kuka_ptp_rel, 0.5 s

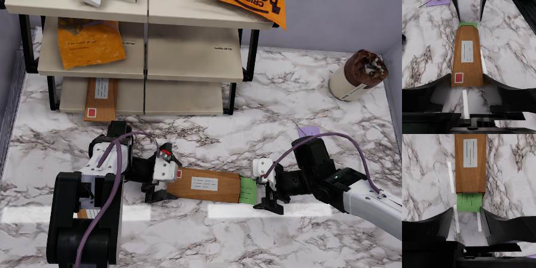R joints 25 105 57 -16 -39 -51, 301 -65 30, 3 71 -70, 100 -8 -4, 70. L joints -3 125 69 -44 71 100, 330 143 18, -11 -94 -32, -99 11 0, 80. Camera 144 210 858, 35 -15 -92, -3 -99 15

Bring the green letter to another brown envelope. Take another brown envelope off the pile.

R: PTP_REL {A1 -10.67, A2 1.86, A3 -11.08, A4 17.30, A5 -18.08, A6 -1.83}
R: GRIP(13.3)
L: PTP_REL {A1 0.02, A2 -0.15, A3 -0.30, A4 0.43, A5 0.07, A6 0.10}
L: GRIP(66.7)
